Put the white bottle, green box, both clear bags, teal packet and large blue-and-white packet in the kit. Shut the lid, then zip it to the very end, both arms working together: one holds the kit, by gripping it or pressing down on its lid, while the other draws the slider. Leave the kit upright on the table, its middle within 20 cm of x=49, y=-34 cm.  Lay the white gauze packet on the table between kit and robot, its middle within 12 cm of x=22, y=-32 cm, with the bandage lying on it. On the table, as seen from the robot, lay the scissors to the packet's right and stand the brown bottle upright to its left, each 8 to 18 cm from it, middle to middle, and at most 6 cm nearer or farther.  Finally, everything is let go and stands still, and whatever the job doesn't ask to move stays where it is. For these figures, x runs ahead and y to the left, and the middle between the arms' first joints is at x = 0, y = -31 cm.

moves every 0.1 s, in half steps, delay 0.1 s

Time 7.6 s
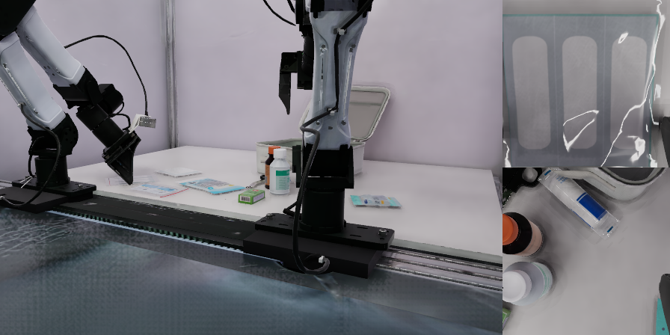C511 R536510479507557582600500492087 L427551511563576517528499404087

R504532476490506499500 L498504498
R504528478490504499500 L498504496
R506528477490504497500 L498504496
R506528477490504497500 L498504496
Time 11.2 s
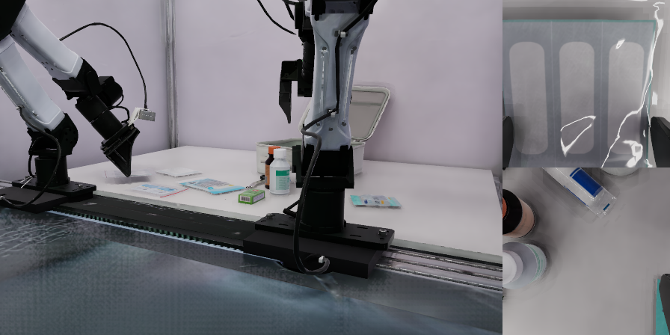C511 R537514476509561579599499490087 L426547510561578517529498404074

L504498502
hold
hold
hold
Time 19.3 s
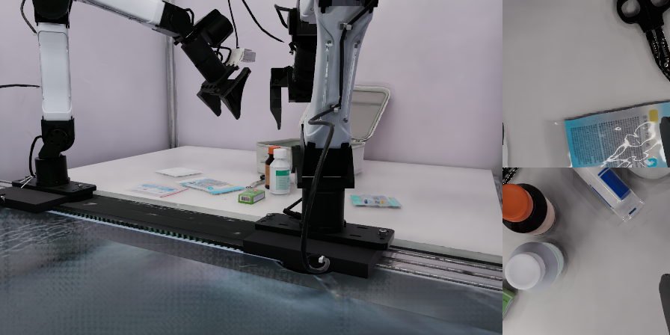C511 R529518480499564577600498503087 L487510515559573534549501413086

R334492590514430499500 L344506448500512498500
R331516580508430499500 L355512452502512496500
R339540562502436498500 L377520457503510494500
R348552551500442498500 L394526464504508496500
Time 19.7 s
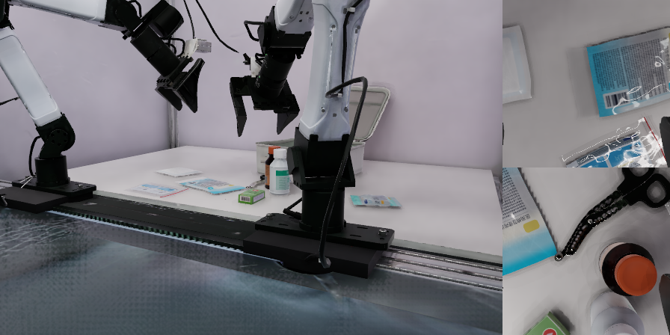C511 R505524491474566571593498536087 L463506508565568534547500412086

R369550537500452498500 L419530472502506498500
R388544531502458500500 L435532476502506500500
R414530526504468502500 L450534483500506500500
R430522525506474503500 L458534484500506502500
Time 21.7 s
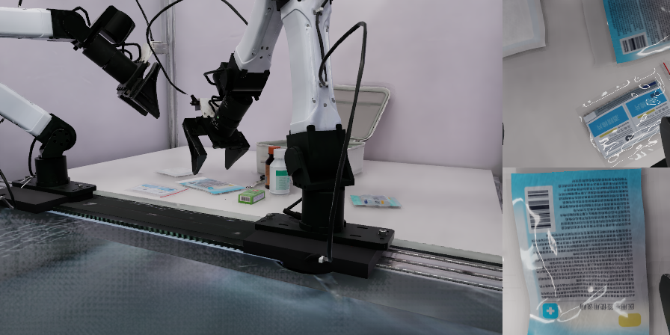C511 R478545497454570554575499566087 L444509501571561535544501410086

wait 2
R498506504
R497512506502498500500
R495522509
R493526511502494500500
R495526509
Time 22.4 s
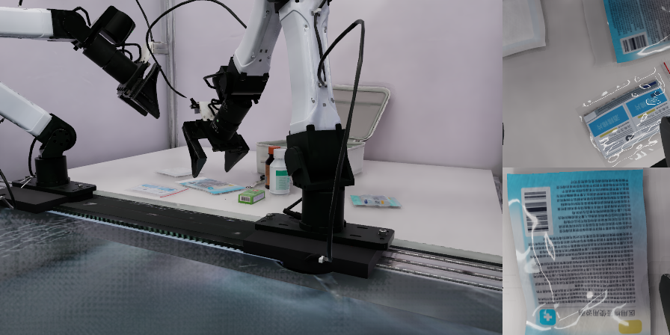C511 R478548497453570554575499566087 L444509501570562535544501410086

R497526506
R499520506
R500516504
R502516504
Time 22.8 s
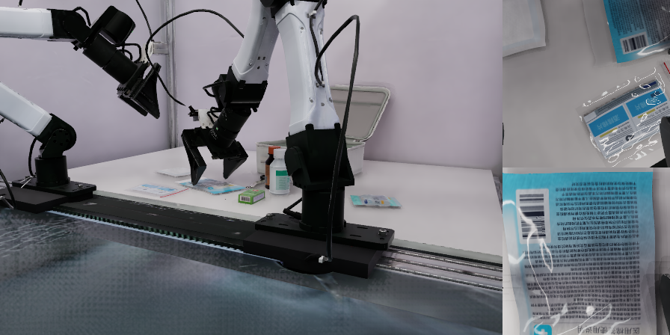C511 R477552498453570553574499568087 L444509501570562535544501410086

R502516504
R502516504
R502518502
R504516502
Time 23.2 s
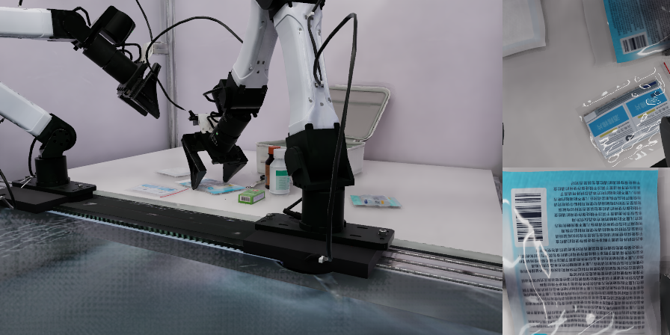C511 R477555498452570553573499568087 L444509501570562535544501410086

R504518500498502500500
R504516498
R506514495
R507514493494502499500
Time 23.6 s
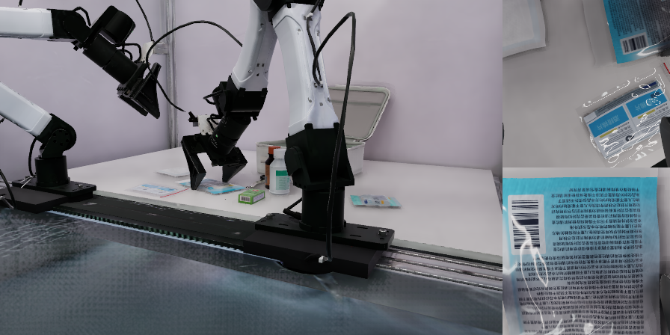C511 R476555499451568554573498568087 L444509501571561535544501410086

R509516493494502499500
R509516493494502499500
R509514493494502499500
R507514491494502497500
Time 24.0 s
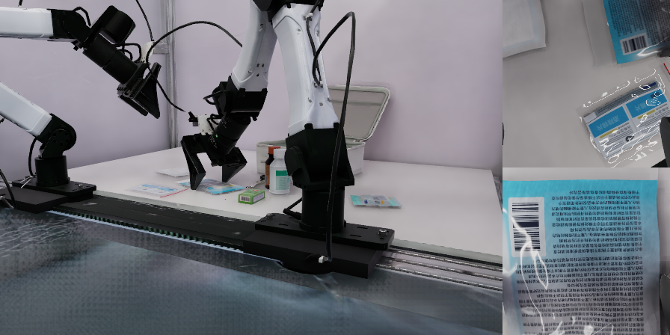C511 R476555499451568554573498568087 L444509501571561535544501410086

R507514489494502497500
R505514489494502497500
R507514491494502497500
R507514491494502497500
R507514491494502497500
R507514491494500497500
R505508489494500497460
R505500489494500497460
R505500489494500497460
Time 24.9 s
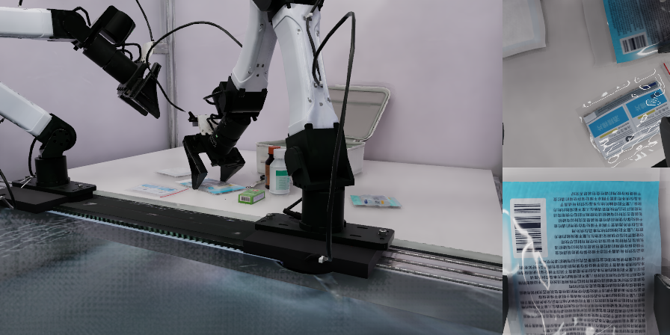C511 R476555499451568555573498568076 L444509501571561535544501410086

R505502489494502497460
R505496489494502497460
R505490489494500497490
R507480489494502497490
R507470491494502497490
R505462491
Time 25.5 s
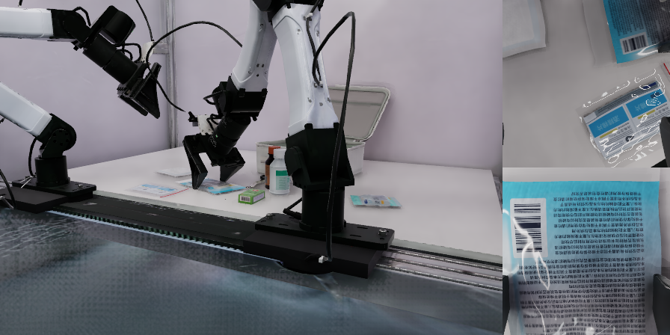C511 R476555499451568554573498568075 L444509501571561535544501410086

R505458493
R504460496
R500460502
R499460508
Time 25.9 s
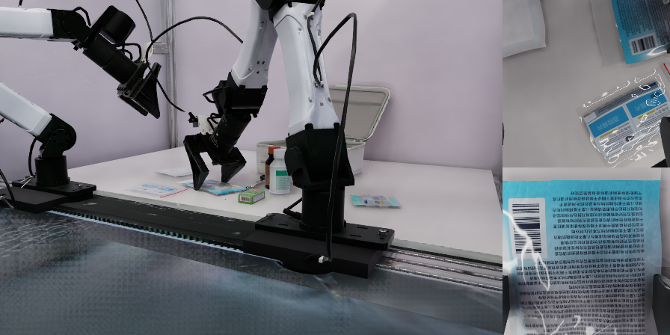C511 R477555497452572551573499569075 L444509501571561535544501410086

R497460510
R497458510504502504490
R497460512506502503490
R494462517511502505490
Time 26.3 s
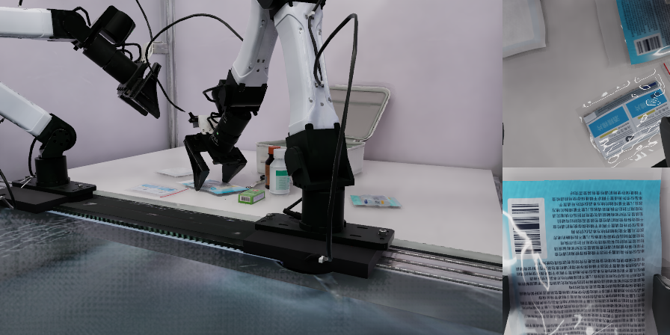C511 R478555495453574549573501568075 L444509501571561535544501410086

R490464523513500505490
R488470525513500505490
R492478523511500505490
R495488515508500503490
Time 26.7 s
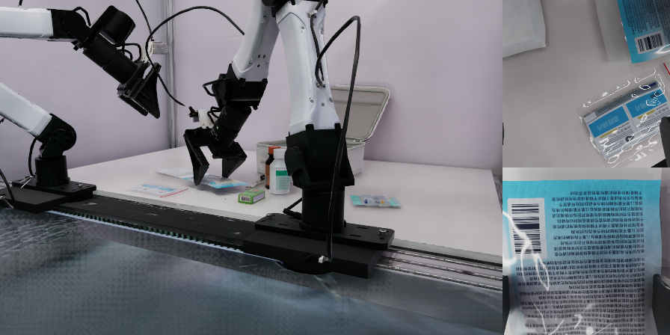C511 R477551496453573550573500568075 L444509501571561535544501410086

R497494508506500501490
R497496506
R498498504
hold
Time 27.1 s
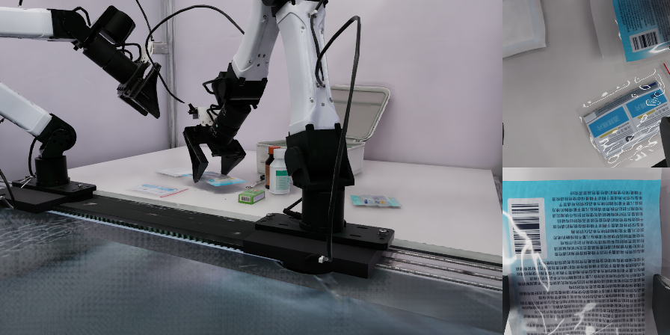C511 R477550498452571552573499568075 L444509501571561535544501410086

hold
R502504498
R502504496
R502504496
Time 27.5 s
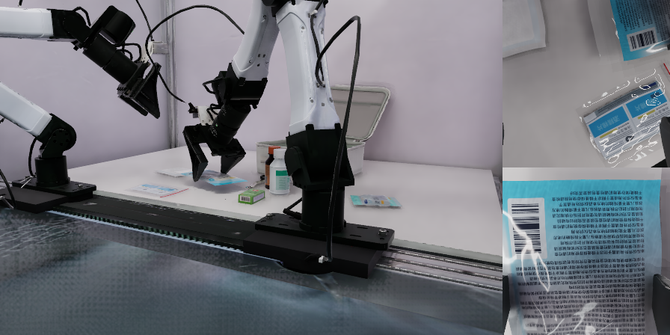C511 R477550498452570553573499568075 L444509501571561535544501410086

R502504496
R502504496
R502504496
R504496500498502500490
R504486504498504500490
R507460529502512502490
R507436556506522503490
R523410592513536507490
R543394618517548510490
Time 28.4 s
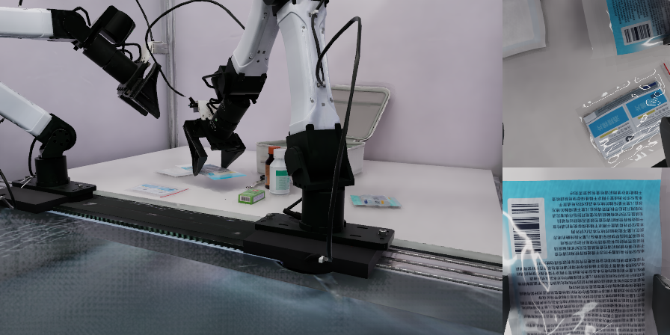C511 R477545502454568557576498565075 L444509501571561535544501410086

R582404619513558509490
R611418610507566507490
R639446589496570504490
R656468574490574503490
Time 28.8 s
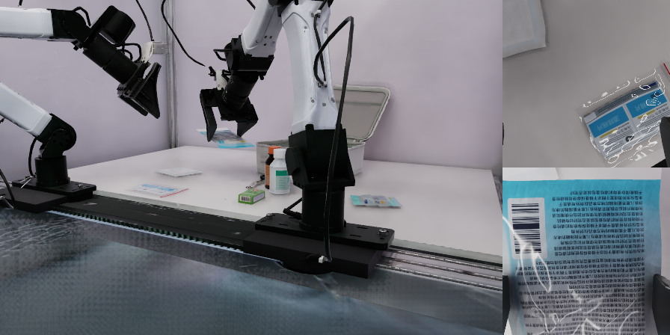C511 R488527521468558575591496542075 L444509501571561535544501410086

R668490556484578504490
R675506546482580504490
R678524535481582508490
R682534529481586510490
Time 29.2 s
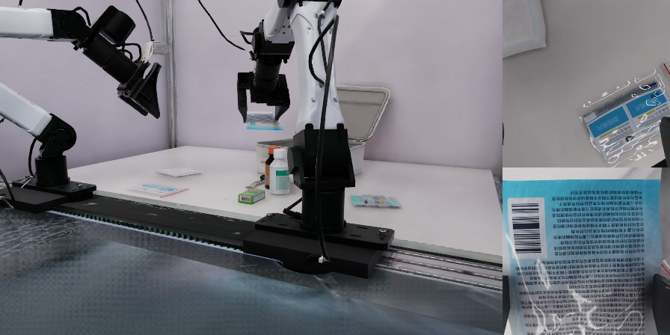C511 R513518530496557582600499506075 L444509501571561535544501410086

R679550525483590512490
R679564523485594513490
R644598516483582510490
R611628509478570506490
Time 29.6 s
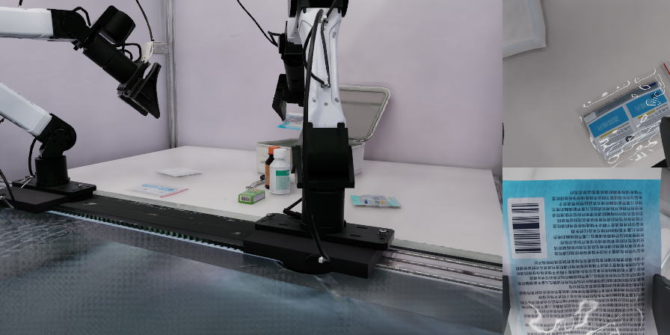C511 R540521535526560575593504465075 L444509501571561535544501410086

R566636502476548502490
R536632497476534500490
R516606495482520500490
R510584499488514497490
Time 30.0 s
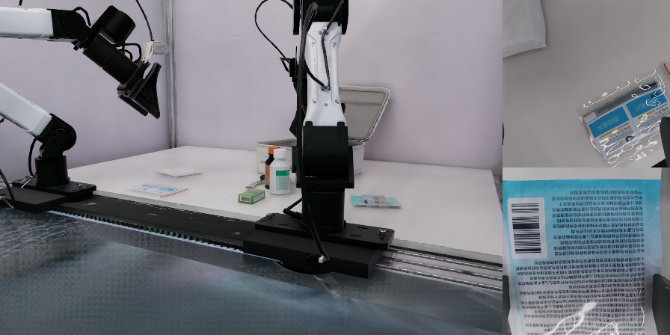C511 R551539534541568561583501444075 L444509501571561535544501410086

R506566501494510497490
R506562501496508496490
R504562500496506496490
R501564494492506499490
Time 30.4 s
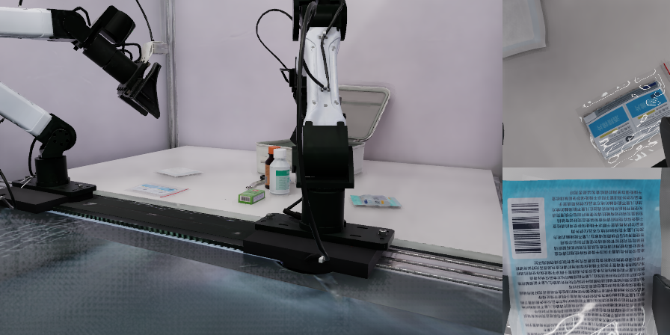C511 R552544535543569559581500441075 L444509501571561535544501410086

R501564488490504499490
R501558488490504499490
R501552488490504499490
R501548488490504499490
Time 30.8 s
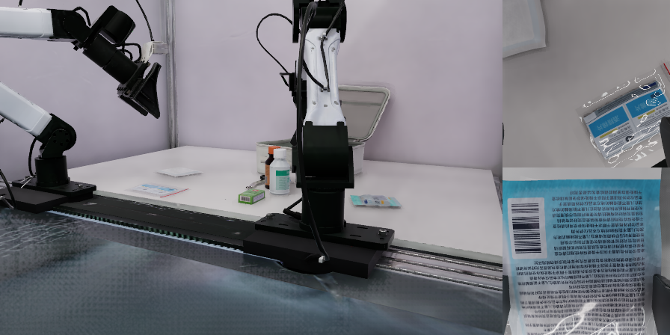C511 R552546535543568559580500441075 L444509501571561535544501410086

R501548488490504499490
R501548488490504497490
R501544488490504497490
R499530490494502499490
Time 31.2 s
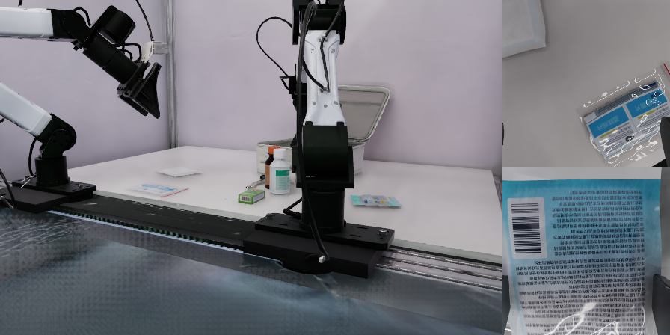C511 R552549534544570557580499440075 L444509501571561535544501410086

R497510494
R498502496
R498502496
R498500496
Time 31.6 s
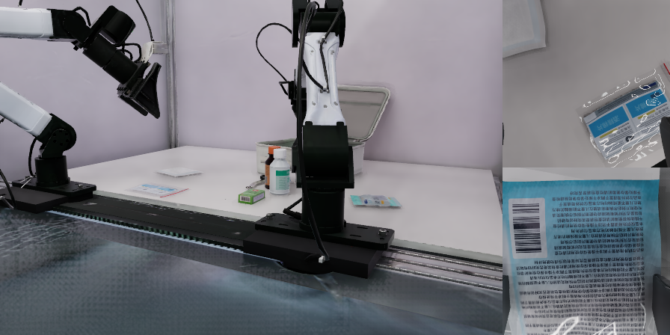C511 R552552534545570556579497439075 L444509501571561535544501410086

R500502496
R498500496
R498500496
R498500496
R498502496
R500500496
R500500496
R498500496498500500514 L503506494502512504500
R498500496498500500512 L507514487503522508500
R500500496498500500511 L514534475505548516500
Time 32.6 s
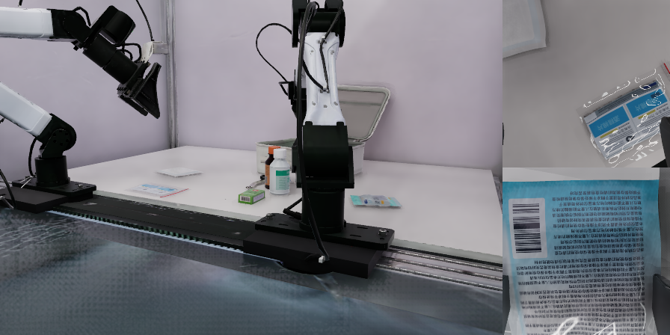C511 R552552534545570556579497439079 L445509501571561535543501410086

R498502496 L518554462506568524500
R497490492496498500500 L521578450505590528500
R497480488494498501500 L522596440503604528500
R497458490494498501500 L518602434500610520500
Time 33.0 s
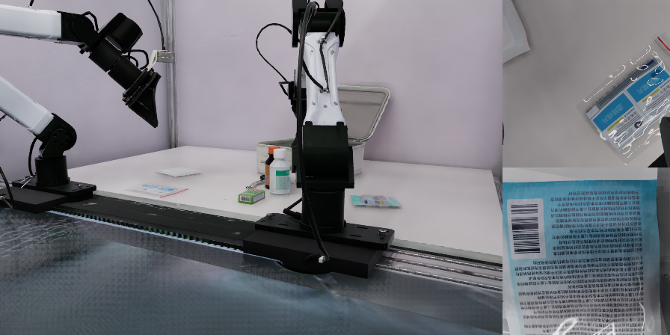C511 R552552534545570555579497439085 L447516497571569517517507402086

R497436492494498501500 L517598430497612510500
R483408486498488502500 L513584430492600499500
R468380483504478504500 L512570433489590491500
R453350452513466505500 L508556439489574485500
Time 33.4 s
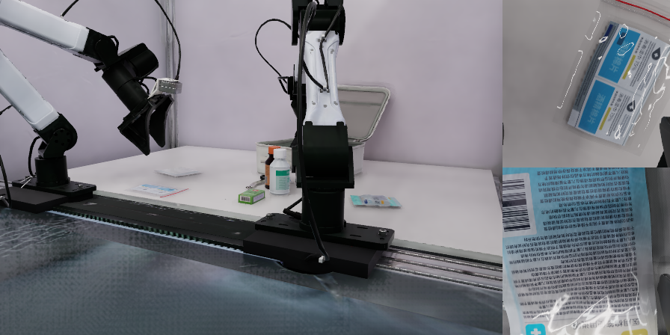C511 R551550529544575550580493440085 L448531490562576484471503404086

R446338421515458505500 L505548443489564485500
R453356382512454503500 L504540453489546485500
R461374369512452503500 L500538462489534489500
R471402362514454501500 L495534466487522493500
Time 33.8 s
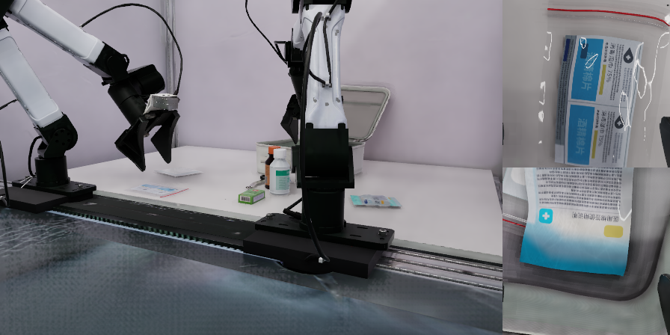C511 R543530514533574559589497455085 L448539485558574466448502415086

R475420362516454500500 L491528471487516495500
R477436382518458498500 L491518473488510497500
R480446399520462496500 L491512473488508497500
R485458427520468496500 L491508473490508499500
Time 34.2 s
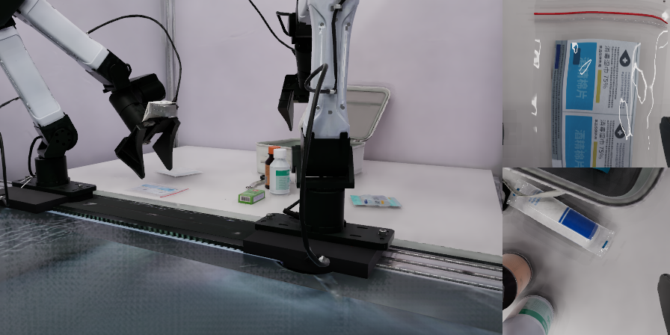C511 R539520490519571568596499474085 L448542485558573462443502418086

R488470441520474496500 L489508473488508499500
R492474459518478496500 L489508471488506501500
R495474468518482496500 L487508471488506501500
R496472484516486496500 L490508475488506501500
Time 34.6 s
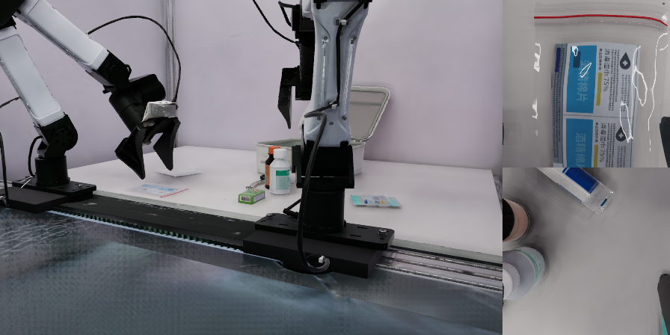C511 R537517478513567573599498484085 L448542484558572461443502418086

R499474490516490498500 L492504481492504501500
R500478502512492499500 L495500486494504501500
R503480508510494499500 L493502491
R503478514510496499500 L495502494
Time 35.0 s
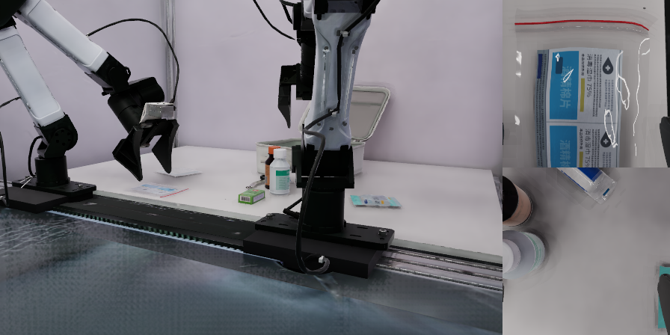C511 R536517474510564576599498488085 L448543482557570458441500419086

R504480516510498499500 L496502498
R504480516510498501500
R504478516510498501500
R504478516510498501500
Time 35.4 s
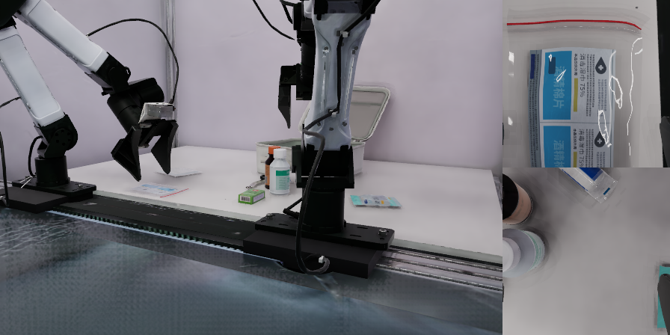C511 R536517474510564576599498489085 L447543481557570457440498420086

R502478516510498499500
R500480516510498499500
R499482514508500499500
R499484510
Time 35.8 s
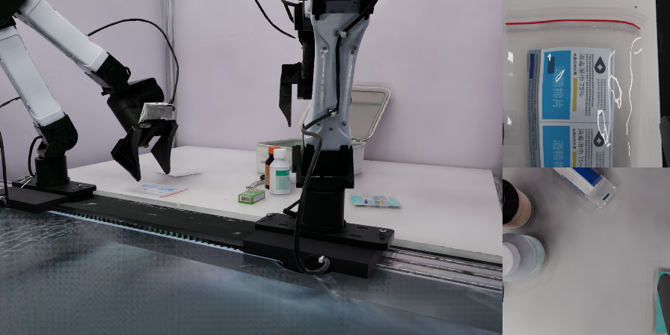C511 R536516475509563577599498490085 L447543481557570456440498420086

R501488506
R500490504
R500492504
R500492504
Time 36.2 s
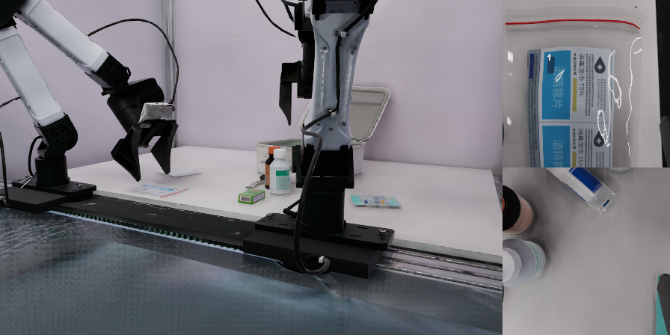C511 R536515475509562578599498490085 L447543481557570456440498420086

R500494502
hold
hold
hold
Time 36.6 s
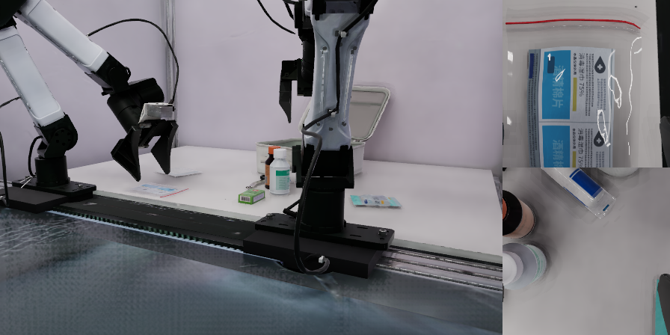C511 R537514476509561579599498490085 L447543481557570456440498420086

hold
L504508504502500498500
L509516507504502498500
L509524507
L509526509
L509522509504500496500
L511518509506500495500
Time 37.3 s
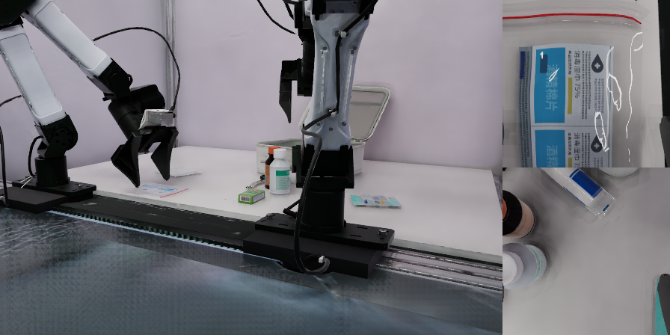C511 R537514476509561579599498490085 L447547481555571455440496420086

L511516511505500493500
L511516509505500493500
L509516507
L509514505504500496500
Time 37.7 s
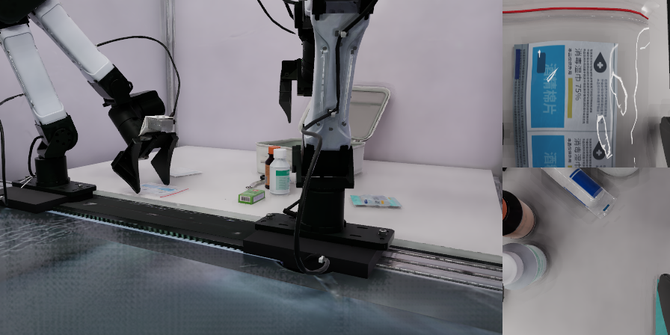C511 R537514476509561579599499490085 L447550481555570456440497420086

L506510503
L502508502
L498508500
L496508500
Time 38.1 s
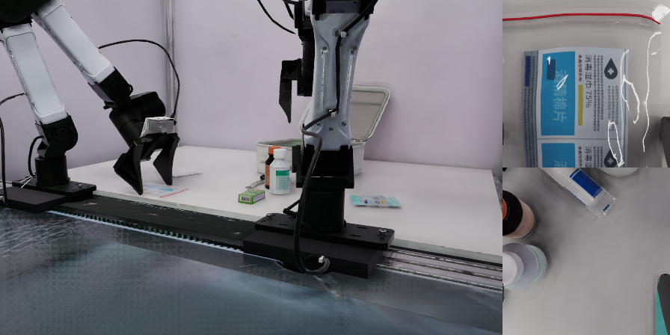C511 R536514476509561579599499490085 L448551482557569456440499420086

L496508500
L496508500
L496508500
L496508500
L494508503
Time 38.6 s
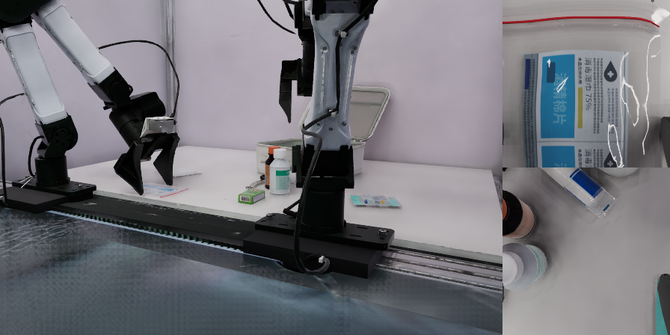C511 R536514476509561579599499490085 L448551481558569456440499420086

L494508503
L494508503
L494508503
L494508503
L494504503503500506460
L494500503503500506460
